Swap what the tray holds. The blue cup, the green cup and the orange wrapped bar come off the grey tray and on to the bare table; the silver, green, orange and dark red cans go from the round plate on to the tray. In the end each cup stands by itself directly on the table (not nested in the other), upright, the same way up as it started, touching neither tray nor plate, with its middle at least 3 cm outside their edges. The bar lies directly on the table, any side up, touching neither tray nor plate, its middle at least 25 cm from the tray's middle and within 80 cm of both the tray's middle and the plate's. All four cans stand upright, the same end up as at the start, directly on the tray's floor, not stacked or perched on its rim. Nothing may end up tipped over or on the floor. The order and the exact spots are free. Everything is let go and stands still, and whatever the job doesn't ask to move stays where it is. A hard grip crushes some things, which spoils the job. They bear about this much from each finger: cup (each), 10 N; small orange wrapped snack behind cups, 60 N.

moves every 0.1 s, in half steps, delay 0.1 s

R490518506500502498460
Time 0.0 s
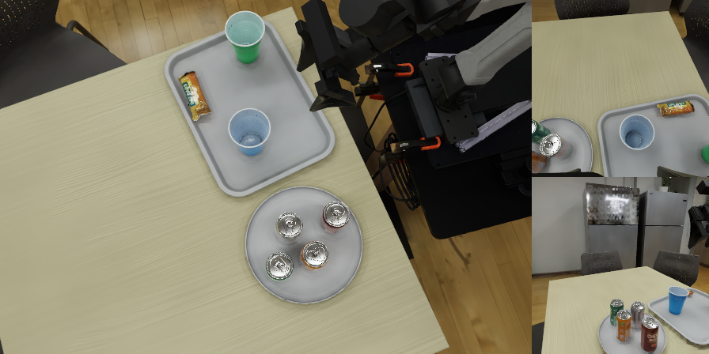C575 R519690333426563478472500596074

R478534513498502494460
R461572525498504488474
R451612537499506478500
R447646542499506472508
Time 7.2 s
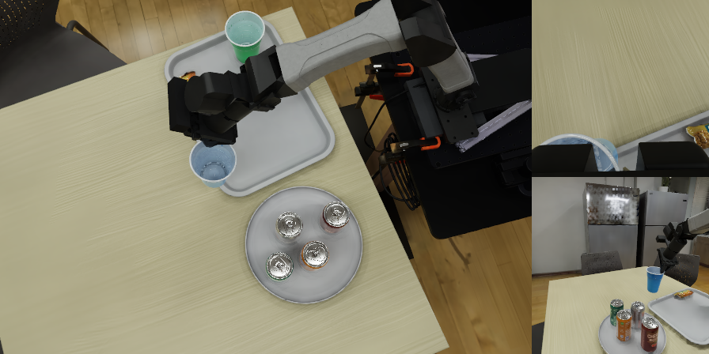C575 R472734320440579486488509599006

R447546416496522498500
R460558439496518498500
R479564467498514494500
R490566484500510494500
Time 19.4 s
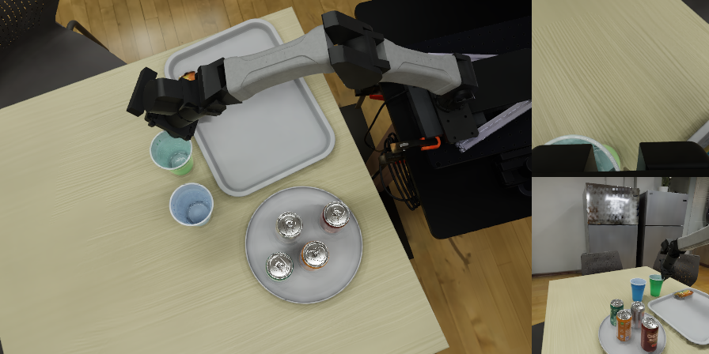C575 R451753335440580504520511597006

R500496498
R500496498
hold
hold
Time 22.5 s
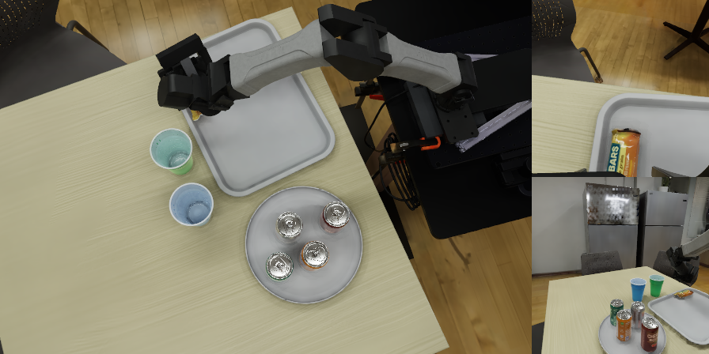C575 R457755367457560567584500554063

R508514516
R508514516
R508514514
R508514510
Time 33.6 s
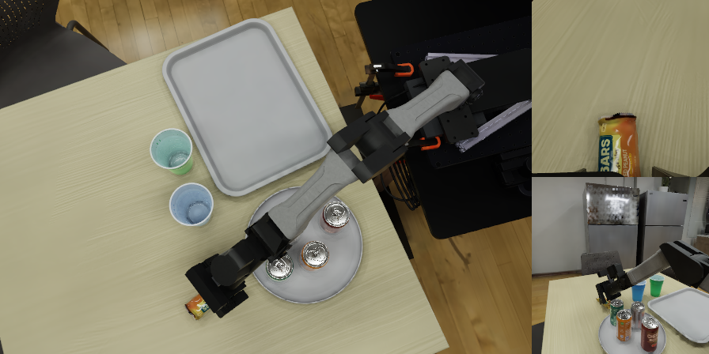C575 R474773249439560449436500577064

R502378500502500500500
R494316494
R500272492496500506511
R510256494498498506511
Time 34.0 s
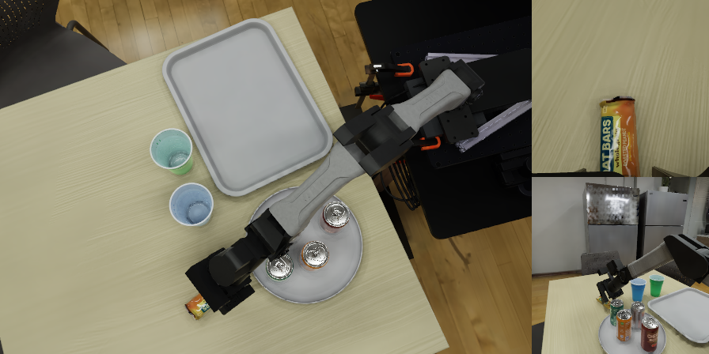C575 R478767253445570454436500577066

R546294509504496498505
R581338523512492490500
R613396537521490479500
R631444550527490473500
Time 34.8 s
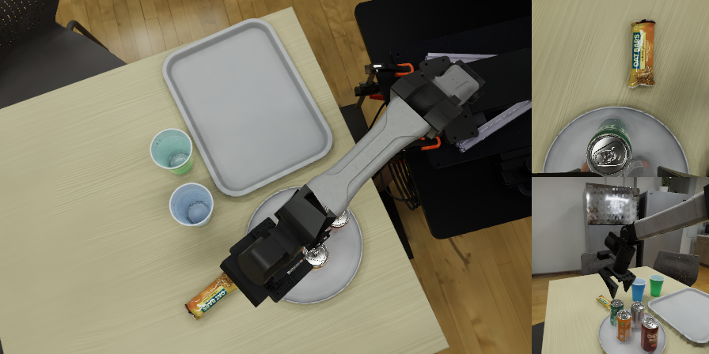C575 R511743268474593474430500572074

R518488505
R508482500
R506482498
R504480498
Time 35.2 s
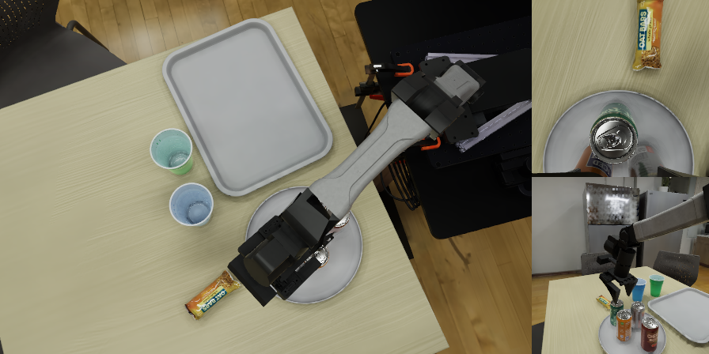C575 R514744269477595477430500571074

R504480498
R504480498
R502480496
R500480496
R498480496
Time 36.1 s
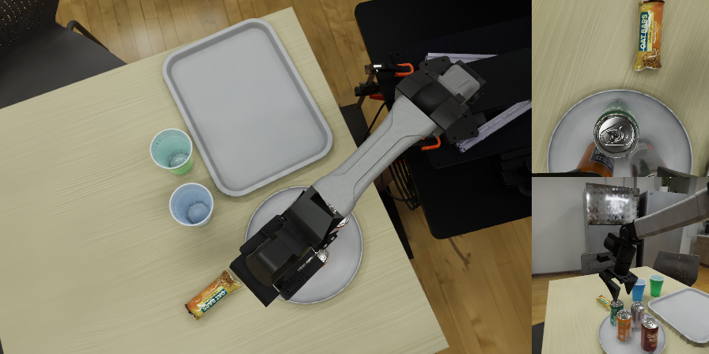C575 R514742269477595477430500571074

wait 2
R490516488496500502500
R481530475492498504500
R477554471494498504500
R485580478
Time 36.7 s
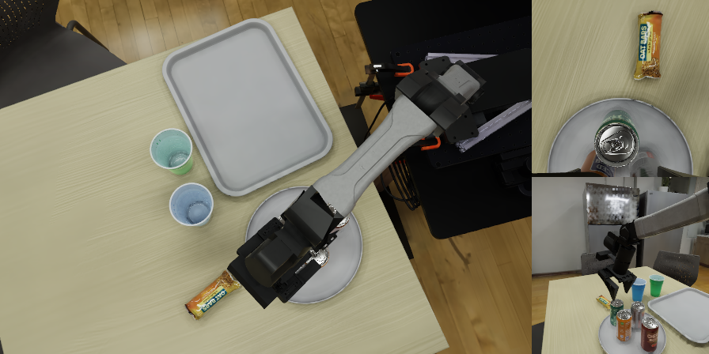C575 R512741266473592473430501571074

R494600488504500492500
R500604494506500490500
R502586498506500490500
R504572500506498492500
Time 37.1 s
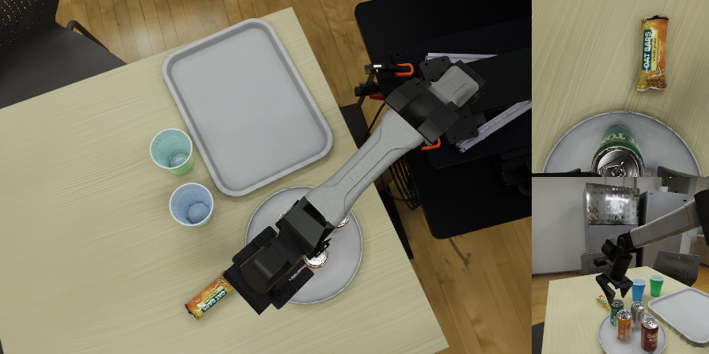C575 R510749264473592472429501571074

R504560502504498492500
R504550500504500494500
R504544502504500494500
R504544502504500494500
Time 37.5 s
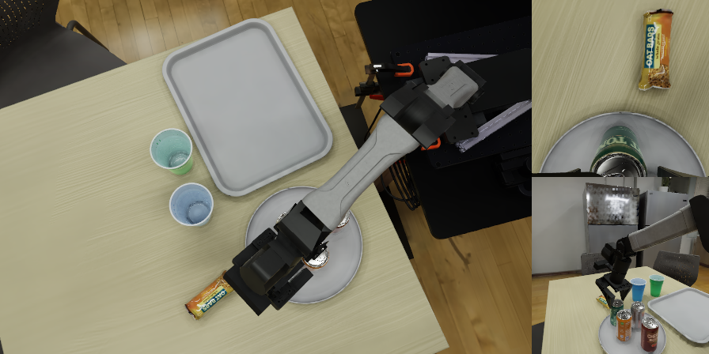C575 R510752264474593472429501571074

R504544502504500494500
R504542502504500494500
R504536502
R500518500
R498502498
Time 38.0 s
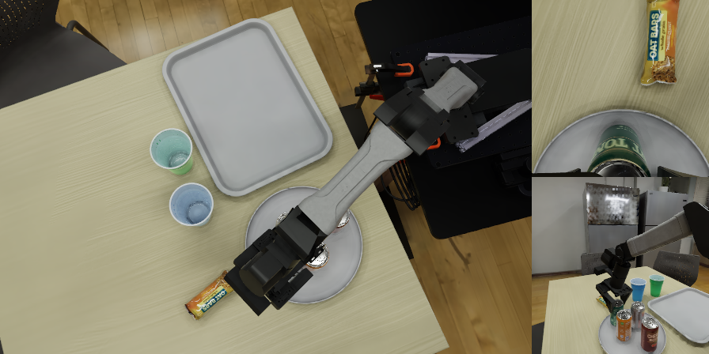C575 R511758264477594475429501571074

R496494496
R496494498
R496496498
R496496498
R496496498
R496496498
R496496498
R498496500
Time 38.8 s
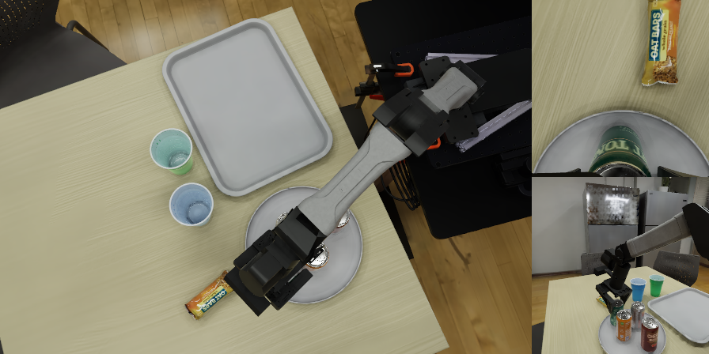C575 R510758264477594474429502571074

hold
hold
R500498500500500500463
R500500500500500500463
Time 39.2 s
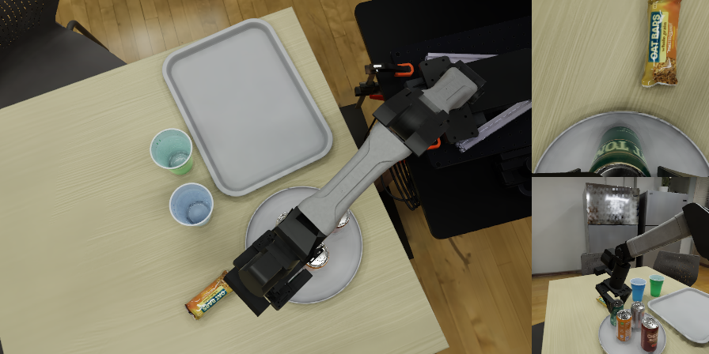C575 R510758264477594474429502571066

R500500500500500500478
R498498502500500502483
R498500502500500502483
R500500502500500502483
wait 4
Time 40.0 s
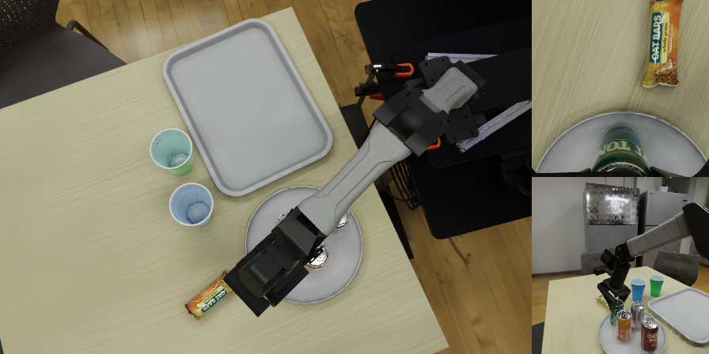C575 R510758264477594474429502570055

R502464502498500502490
R502428502494500506490
R496374508488502514490
R492320512481504519490
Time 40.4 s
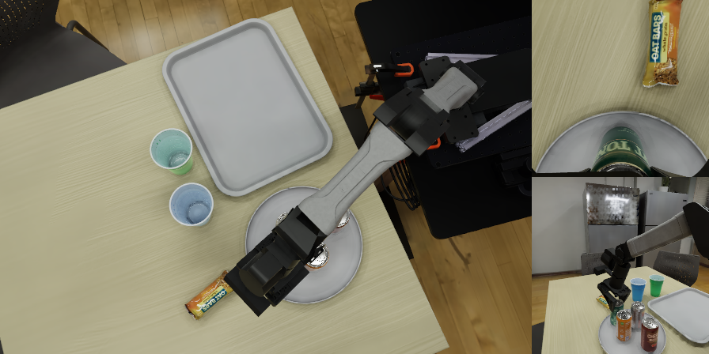C575 R511757264477594474429502570055

R475288531477510525490
R460286553475516527490
R443344604488528516490
R432404642498536504490
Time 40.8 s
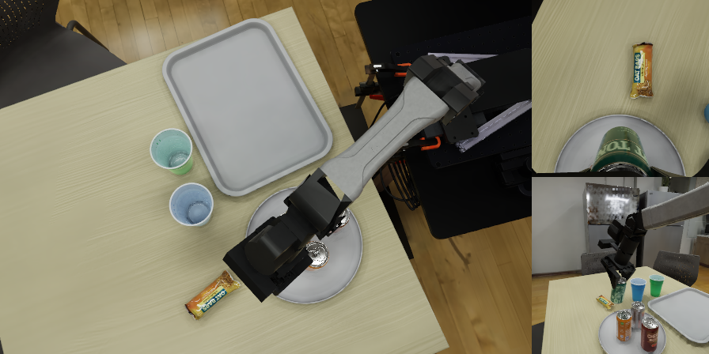C575 R507728268465587465432502573055

R429458662504540496490
R429474660504542496490
R439472658504540496490
R449470661504540496490
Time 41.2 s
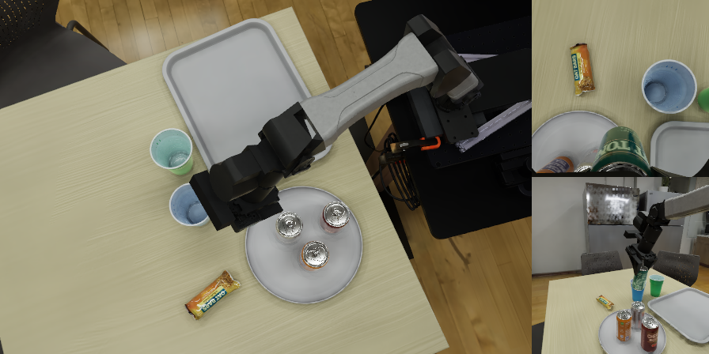C575 R494724293461589475449502586055

R455466661502540498490
R455464663502540500490
R463464665502540500490
R465462665502540500490
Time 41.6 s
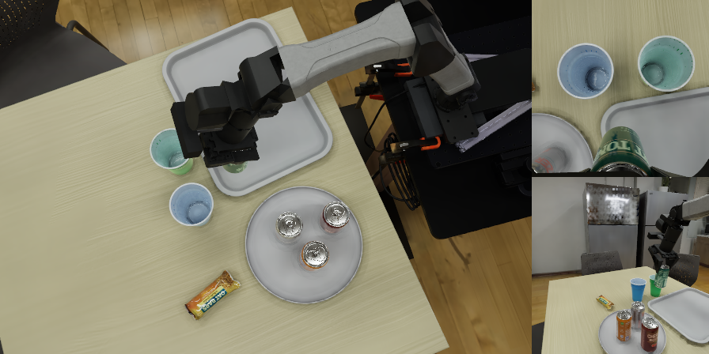C575 R487725321462591486471502596055

R467490653504536502490
R466526641504532502490
R477578603504524500490
R496626574502516492490
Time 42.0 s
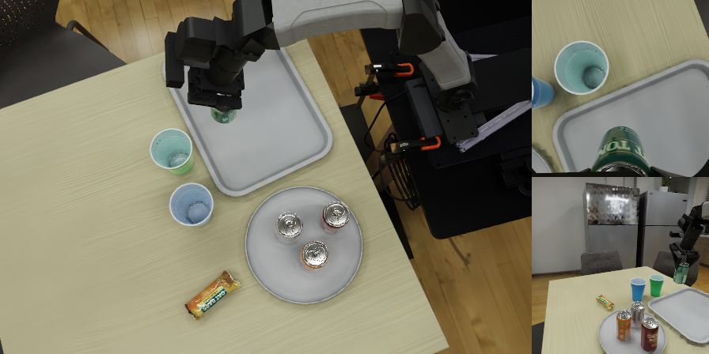C575 R479725346457590495492501600055

R515646542503510482490
R521638525503506478490
R514606512503502482490
R506580508502502488490
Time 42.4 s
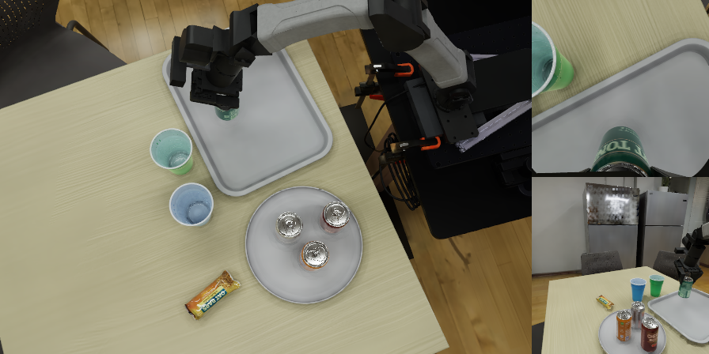C575 R480747354463593498498501600055

R504556506502502492490
R508546506502502492490
R510530506502502494490
R508518506
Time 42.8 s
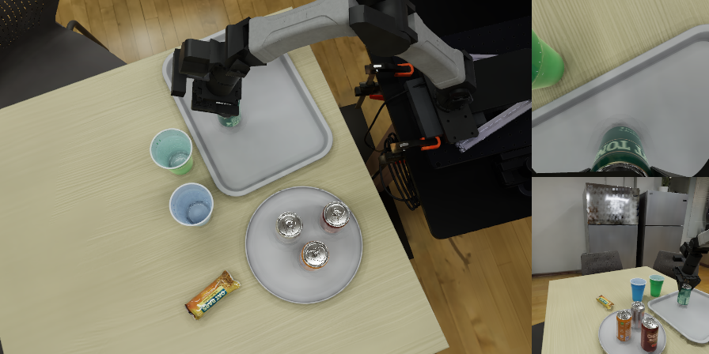C575 R479756354465594498498501600055

R508510506
R506508506
R506508506
R508508506
R506508504
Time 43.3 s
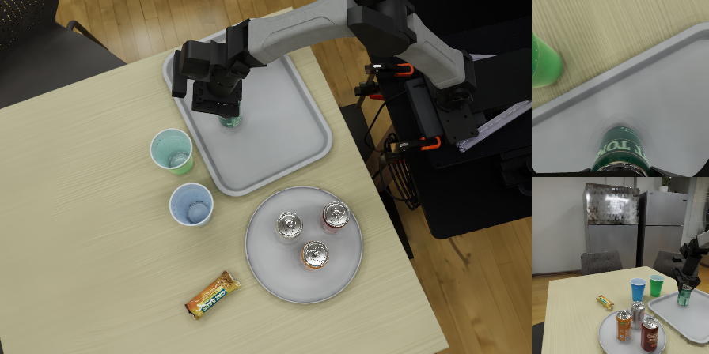C575 R480756354466594499498501600055

R506508504
R504506504
R504502502
hold
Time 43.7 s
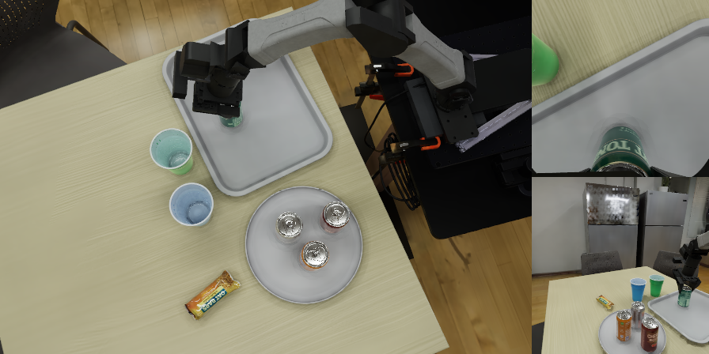C575 R480758354466594500498500600055

hold
hold
R502498502498500498520
R502498502498500498520
R500498500500500500517
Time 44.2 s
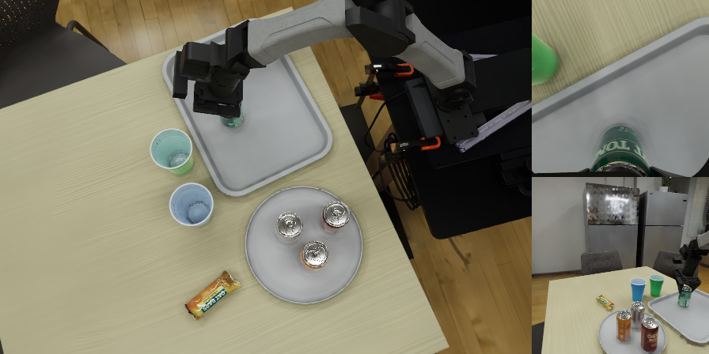C575 R480758355467594500499500600066

R496498498
R498498496
R496498496
R498498498
R496462498500498506500
R496428496500498510500
R507386476498498512500
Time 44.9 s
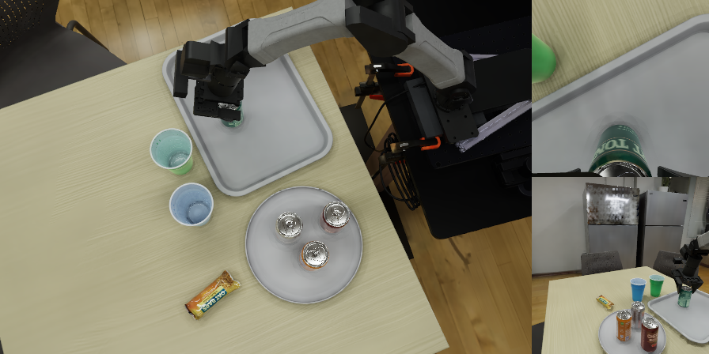C575 R481757355468595500499500600074

R509346456497498518500
R529366415497498520500
R548404373498498516500
R579456350496498506500
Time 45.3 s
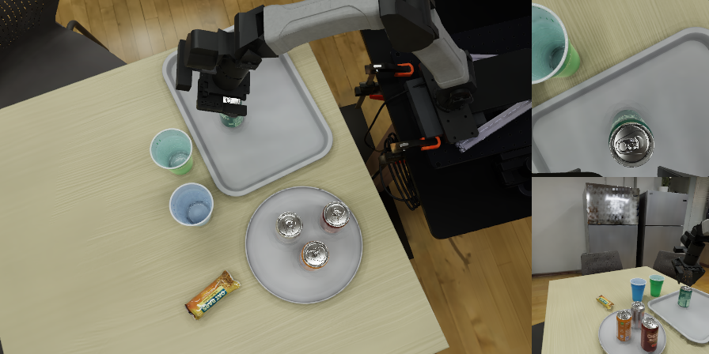C575 R485740348463593499497500600074

R591492351
R590500363498504498500
R584490367498506502500
R580480364496508506500
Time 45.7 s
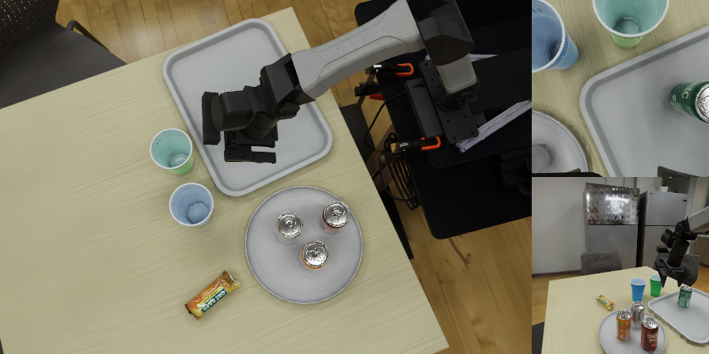C575 R500739322466594496491501600074

R580478362496508506500
R578490372498510502500
R576502384500510498500
R548516421502512498500
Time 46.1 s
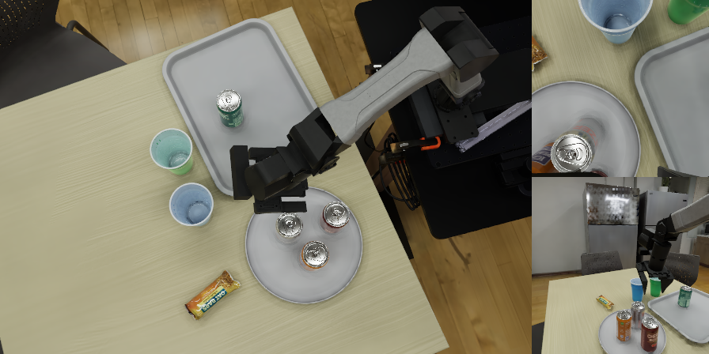C575 R515738299467594495488501599074

R524530447502512498500
R507528476504510498500
R496516492502510500500
R492500494500506504500
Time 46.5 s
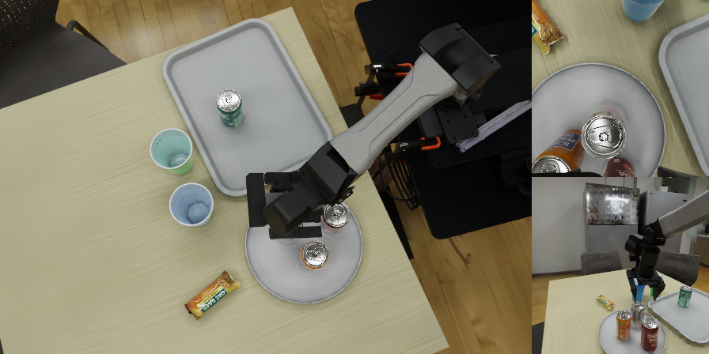C575 R521742291469595498490499600074

R492496494498504504500
R492496494
R492496494
R492496492
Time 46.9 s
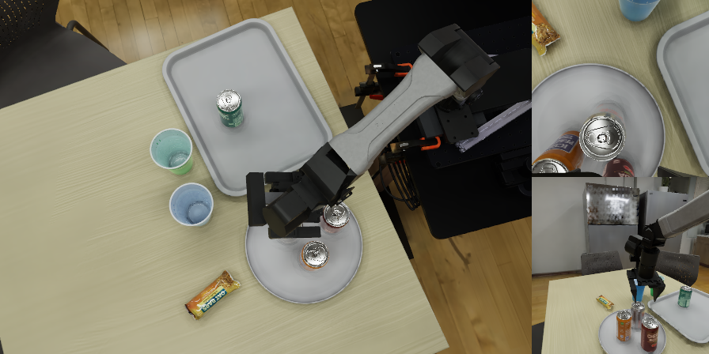C575 R521743291469595498492499600074

R492496494
R494498496
hold
hold
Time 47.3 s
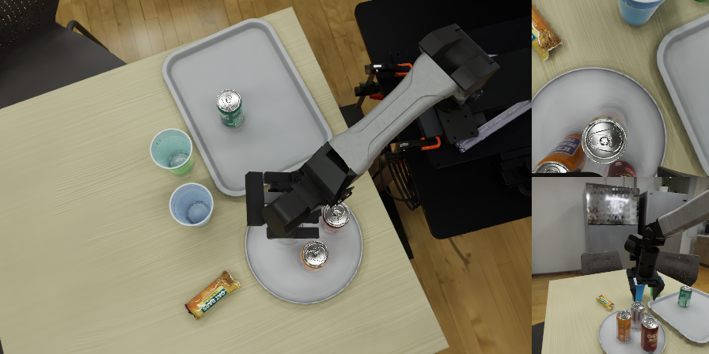C575 R520742290468595498493500600074

hold
R488516490498500502500
R479530477496500504500
R477552477
R485564484
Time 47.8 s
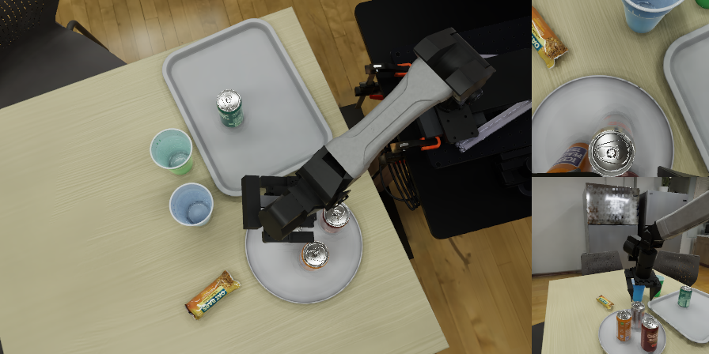C575 R516745288465594496493502600074

R492564490
R498556496
R502540498502500496500
R508534504504500494500
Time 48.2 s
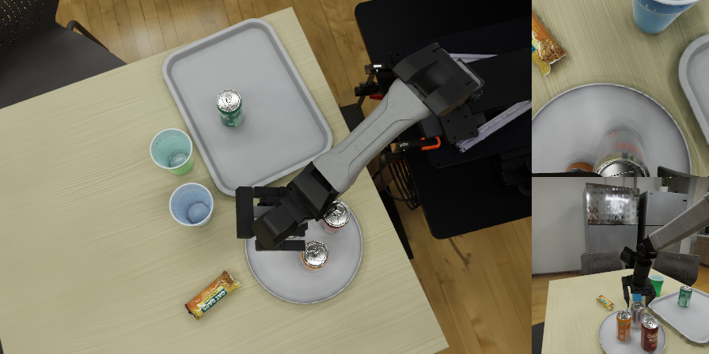C575 R513754285465593495493502600074

R512526506504498494500
R508514504
R506506502
R508506502
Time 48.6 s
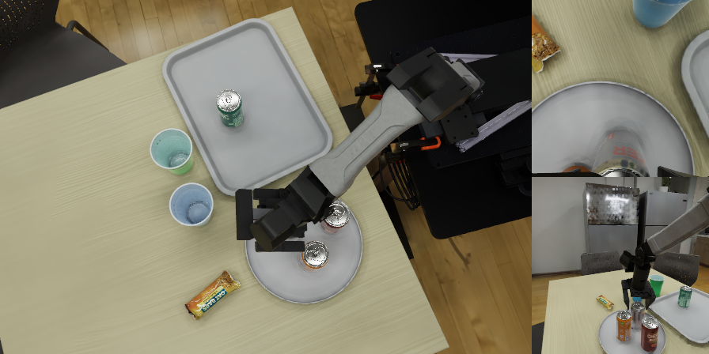C575 R514757285466594497493501600074

R508506502
R506506502
R508506502
R508506502
R508506502
R508506502
R508504502
R508506502
R506506502
R504504502
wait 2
R502502502500500500463
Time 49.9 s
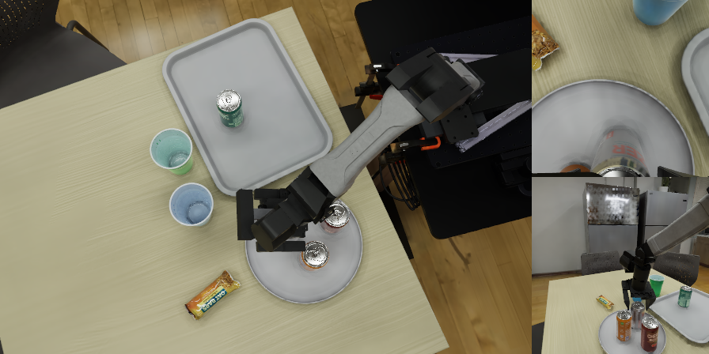C575 R514758286466594497493501600074

R502500502500500500463
R500500500500500500478
R500500502500500500484
R500498502500500500484
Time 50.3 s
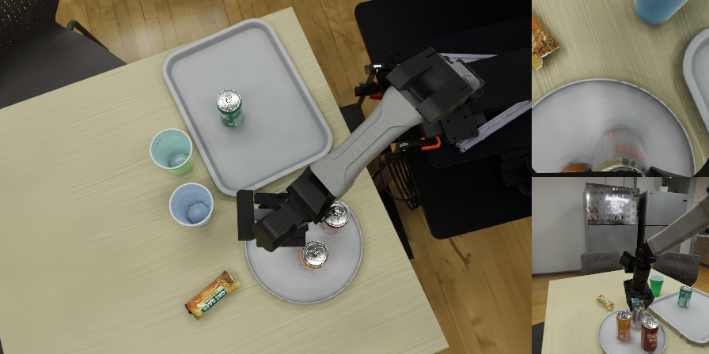C575 R515758285467594496493501600054

R500498502500500500484
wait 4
R500466502498500504490
R500432502494500506490
R493404542492504510490
R478378573487506518490
R459384611487508520490
R446410636491510520490
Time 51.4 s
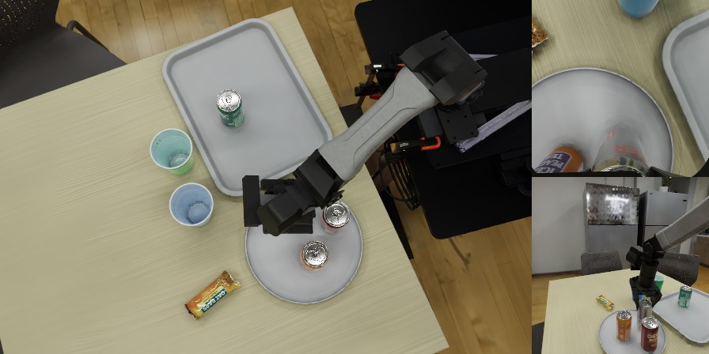C575 R517751294468595496494502600054

R451444649496510514490
R461464649500506510490
R465466647500504510490
R460458643500502514490
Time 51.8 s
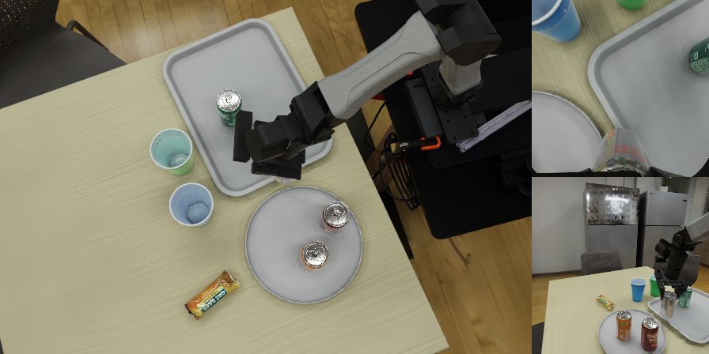C575 R512747321466594500503501600054

R456454643500502514490
R454456645500500514490
R456468637500500514490
R460478629502500512490
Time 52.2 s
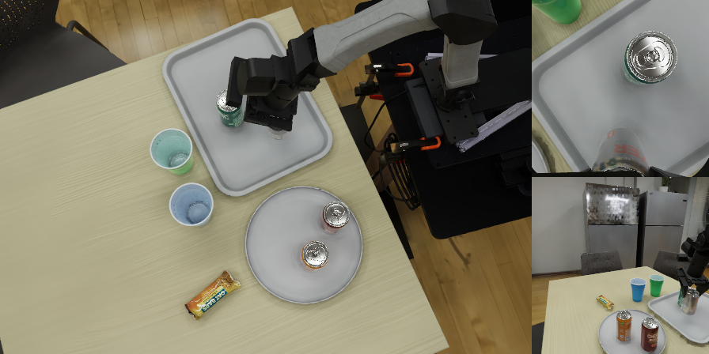C575 R508747347466594503509500600054

R465500601502498508490
R468524579502496502490
R471540547500496498490
R471542527498496498490
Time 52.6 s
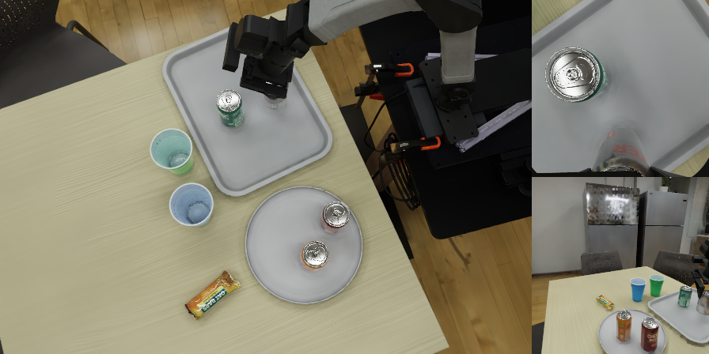C575 R506751364468594505512499599054

R464522513498496504490
R460508507498498508490
R460496507500500510490
R466496507500502510490
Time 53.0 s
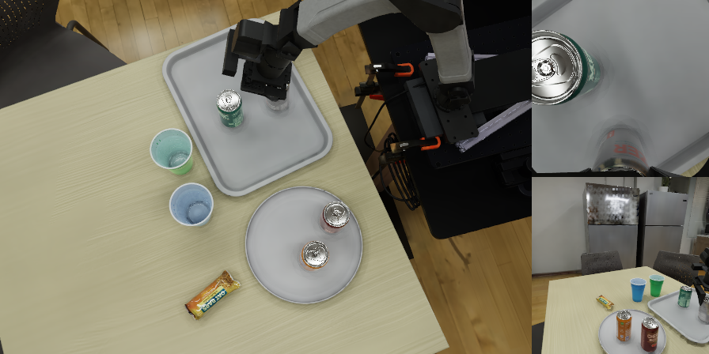C575 R506758366471596503509499600054

R470496505500502508490
R472496505500502506490
R472496505500502506490
R472496505500502508490
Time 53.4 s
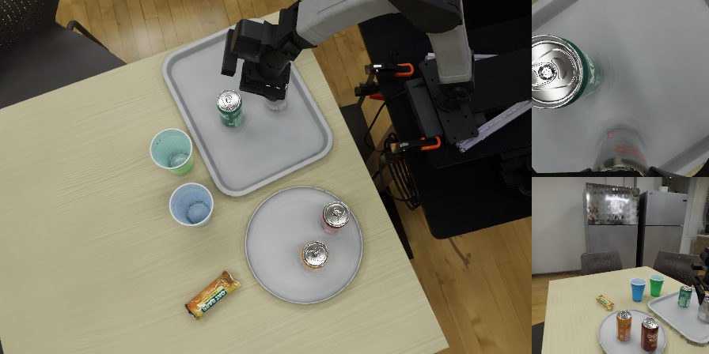C575 R505758366470595503509499600054

R478496505500502506490
R488496504
R490496504
R492496504
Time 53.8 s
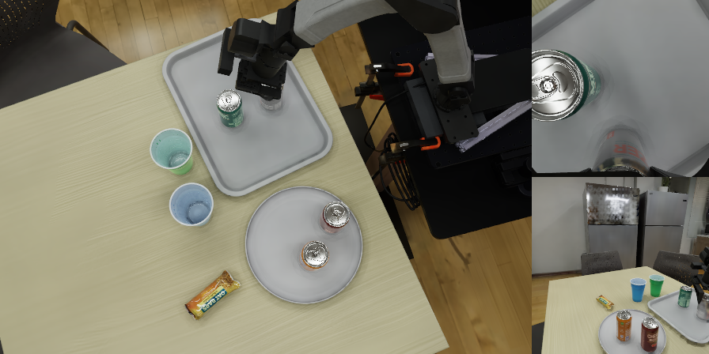C575 R503758366468595503509499600054

R496496502
R498496502
R498496502
R498496502500502502521
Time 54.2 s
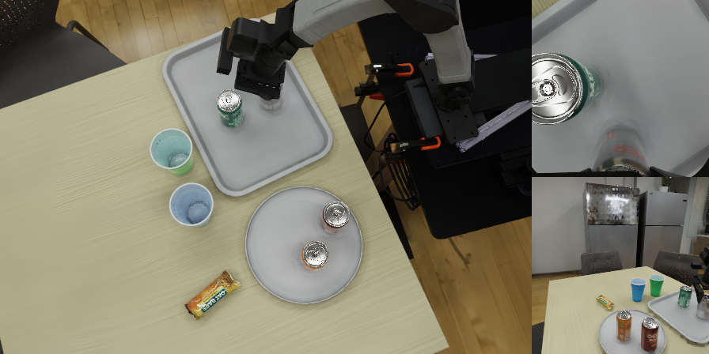C575 R503758366468595503509500600054

R498496502500500502521
R498496502500500500517
hold
hold
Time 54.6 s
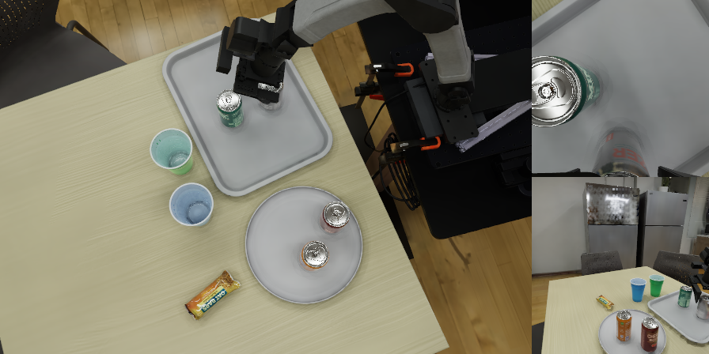C575 R502758366467594503510500600075

R504500498
R506500498
R504468498500500504500
R502436500502500510500
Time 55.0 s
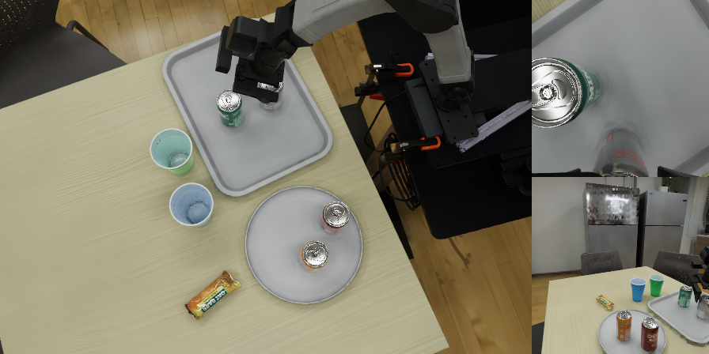C575 R502757366468595503510500600074

R504392486502496516500
R505356474501490522500
R526378433501476522500
R543416393499464520500
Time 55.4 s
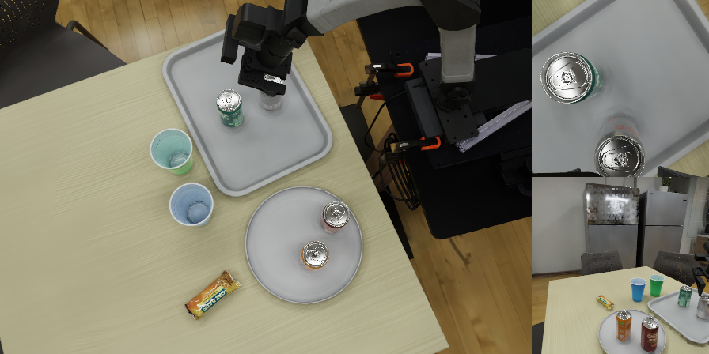C575 R505744365464593503509500600074

R572464362498454510500
R590496359498452502500
R592504363498452502500
R588500367498452506500
